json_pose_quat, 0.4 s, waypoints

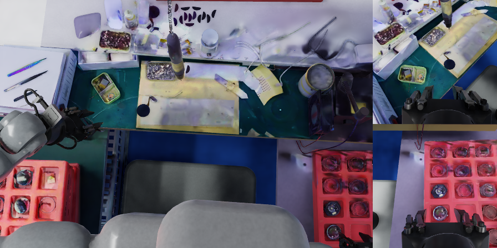R 57 -466 77, 33 2 -94, 5 -100 -1, 59. L 330 278 174, 35 -35 -87, -71 -71 0, 39. Camera 113 11 1328, 19 1 -98, 6 -100 0
{"right": {"position": [0.057, -0.466, 0.077], "rotation": [0.009, -0.986, -0.023, -0.166], "gripper": 0.059}, "left": {"position": [0.330, 0.278, 0.174], "rotation": [0.100, 0.893, -0.369, 0.238], "gripper": 0.039}}

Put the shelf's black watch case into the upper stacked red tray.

{"right": {"position": [0.057, -0.469, 0.082], "rotation": [0.006, -0.986, -0.022, -0.167], "gripper": 0.060}, "left": {"gripper": 0.040}}
